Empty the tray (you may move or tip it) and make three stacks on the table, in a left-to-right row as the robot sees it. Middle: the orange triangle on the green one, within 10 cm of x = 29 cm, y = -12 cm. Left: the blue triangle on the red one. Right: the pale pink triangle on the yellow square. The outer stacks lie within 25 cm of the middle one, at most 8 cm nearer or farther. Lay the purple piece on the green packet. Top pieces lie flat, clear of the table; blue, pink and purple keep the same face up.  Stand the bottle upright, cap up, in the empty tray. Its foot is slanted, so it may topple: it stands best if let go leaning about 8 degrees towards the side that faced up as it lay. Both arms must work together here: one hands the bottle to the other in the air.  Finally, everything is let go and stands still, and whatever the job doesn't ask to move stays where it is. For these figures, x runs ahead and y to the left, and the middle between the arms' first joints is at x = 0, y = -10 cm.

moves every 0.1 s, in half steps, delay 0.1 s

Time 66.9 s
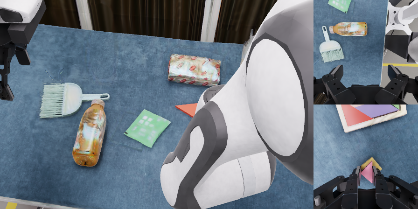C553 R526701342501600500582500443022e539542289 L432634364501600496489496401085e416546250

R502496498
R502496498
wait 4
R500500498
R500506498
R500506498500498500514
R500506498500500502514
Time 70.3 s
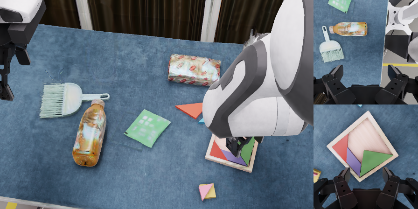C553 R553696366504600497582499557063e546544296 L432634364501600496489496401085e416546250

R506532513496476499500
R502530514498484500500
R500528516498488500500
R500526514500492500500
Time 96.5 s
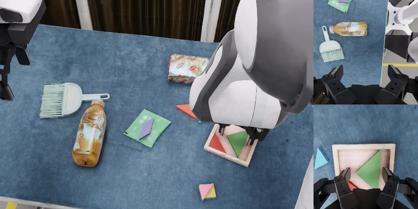C553 R549703377500600500590500456062e542550308 L432634364501600496489496401085e416546250

R500486490
R501488492
R501490494
R500496498
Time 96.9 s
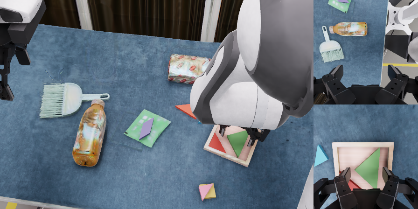C553 R549702376500600500590500457062e542549307 L432634364501600496489496401085e416546250

R500500500
hold
R498504500
R498504500
R498504500
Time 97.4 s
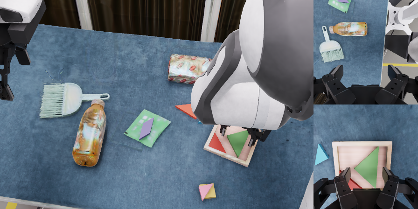C553 R549701376500600501590500456062e542549306 L432634364501600496489496401085e416546250

R498504500
hold
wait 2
R499514504498504500500
R497524509498508500500
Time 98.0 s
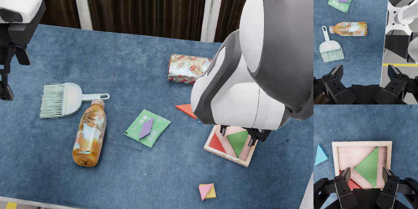C553 R549701376500600500590500456062e542549306 L432634364501600496489496401085e416546250

R497528509498506500500
R498528512
R496524517
R496522517
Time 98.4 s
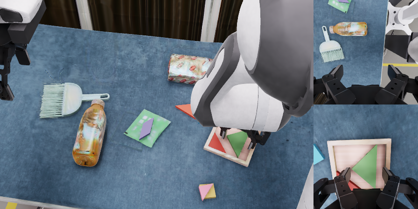C553 R549703375501600499589499454062e542549307 L432634364501600496489496401085e416546250

R496522515
R496522515
R496518515
R496514515
R496512515502502502460
R496508515502502502460
R496508515502502502460
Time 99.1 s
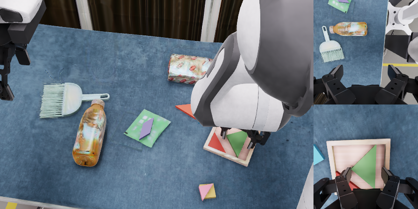C553 R550703375501600499589499454055e542549307 L432634364501600496489496401085e416546250

R494508513502502502460
R495496509500502502460
R495482505502502502460
R481468495502496502460
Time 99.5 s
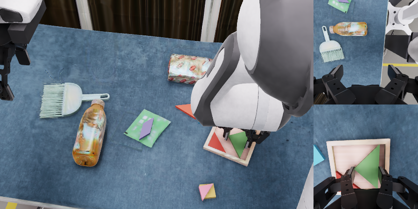C553 R549703375501600499589499454045e542549307 L432634364501600496489496401085e416546250

R468454487500488502490
R446446468500482502490
R432444452500478502490
R426446443498478502490
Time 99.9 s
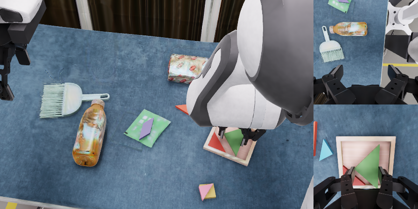C553 R545699374501600500591499459045e541547304 L432634364501600496489496401085e416546250

R421458435498478502490
R421468431498478502490
R419478432498478500490
R441484446498484500490
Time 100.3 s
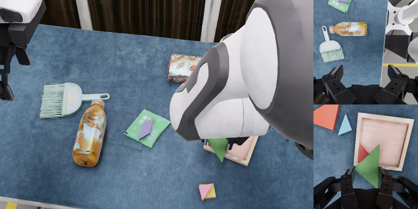C553 R533695367500600500595500470045e540544296 L432634364501600496489496401085e416546250

R439486449500484500490
R438486449500482502490
R429486446500480502490
R443486456502484502490
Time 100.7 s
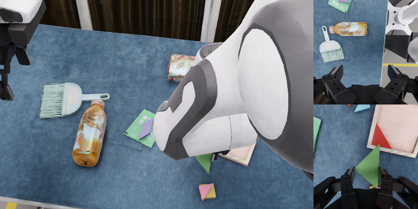C553 R524695359501600499598499479045e538542291 L432634364501600496489496401085e416546250

R439492457502484502490
R436498455504484501490
R432504454504482501490
R441504460504484501490
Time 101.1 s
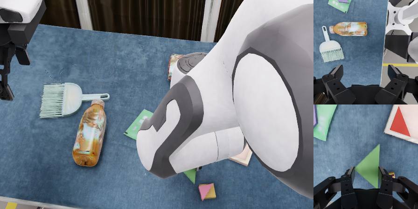C553 R514695352501600498599499488045e536542289 L432634364501600496489496401085e416546250

R450508465504482501490
R460512474504482501490
R466514479502482502490
R471516484502486502490
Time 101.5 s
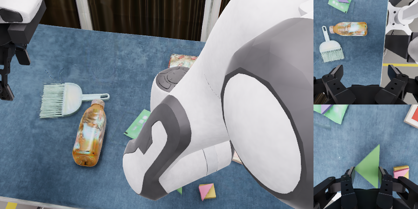C553 R506696346501600499600499497045e534542288 L432634364501600496489496401085e416546250

R476520490502486502490
R483522495502486502490
R485524496500486502490
R490526500500490502490
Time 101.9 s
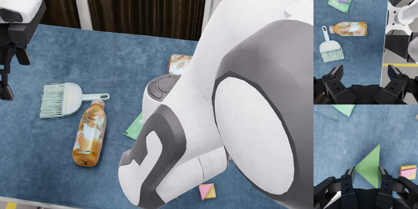C553 R503698344501600499600499503045e533542289 L432634364501600496489496401085e416546250

R492526503500492502490
R495522507502494502490
R495520509502494502490
R495518509
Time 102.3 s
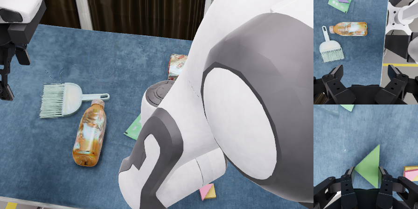C553 R503701343501600499600499505045e531543292 L432634364501600496489496401085e416546250

R496514511
R496510511
R496508511
R496506511
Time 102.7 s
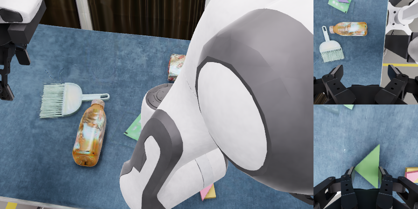C553 R503702343501600499600499506045e531544293 L432634364501600496489496401085e416546250

R496504513
R498504510
R497504509
R499504506
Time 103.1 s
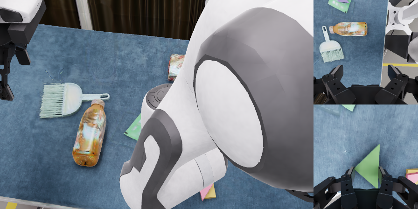C553 R502702344500600500600500506045e531544294 L432634364501600496489496401085e416546250

R499502504
hold
hold
hold
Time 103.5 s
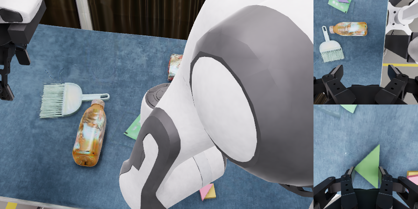C553 R502703344500600500600500507045e530545295 L432634364501600496489496401085e416546250

hold
hold
R502502498
R502508498
R502508498500500500514
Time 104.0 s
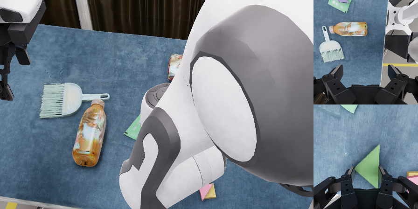C553 R502703344500600500600500507045e530545295 L432634364501600496489496401085e416546250

R502508498500500500514
R501492496500500500514
R503476493500500500509
R513462504498496500500
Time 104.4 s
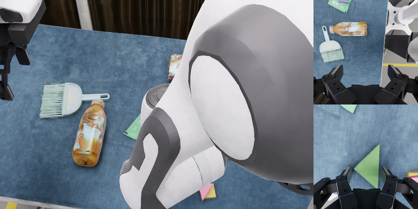C553 R502703344500600500600500507058e530545295 L432634364501600496489496401085e416546250

R524448512498490500500
R545440528496484499519
R563436539496482499519
R562442537494484499517
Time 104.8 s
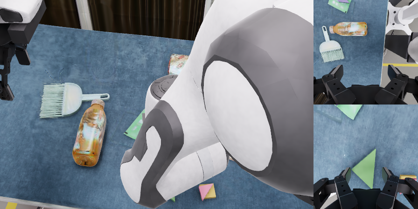C553 R505699348500600500599500514065e532543292 L432634364501600496489496401085e416546250

R569458542494484499509
R571472544494482499500
R567482540494482499500
R569488544492482499500
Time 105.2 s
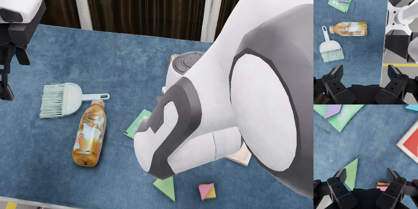C553 R515694356501600500597499524078e537542289 L432634364501600496489496401085e416546250

R572492548492480499500
R566496547492482499500
R568500550492482499500
R569504552490482498500
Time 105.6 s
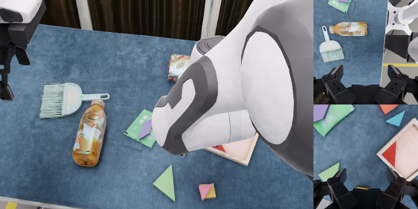C553 R525692363501600500594499534078e539542291 L432634364501600496489496401085e416546250

R564504549490482498500
R565514553490482498500
R567522552492480499500
R564528551492480499500
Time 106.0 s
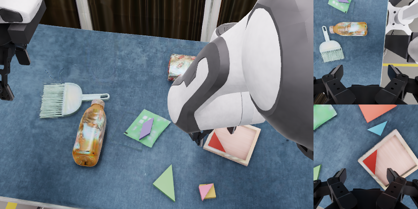C553 R535693372502600499591499543078e540544297 L432634364501600496489496401085e416546250

R546524535492486499500
R537526529492486499500
R528524524492484499500
R526522522492484499500
